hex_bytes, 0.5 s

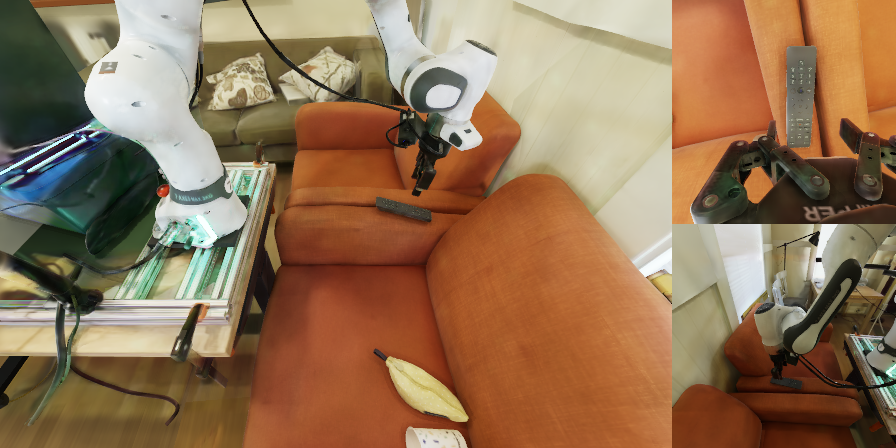R 207 501 601, -19 98 1, 18 3 98, 74. Camera 816, -3 74 68, 100 3 0

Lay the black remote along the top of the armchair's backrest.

80180685880080080029C
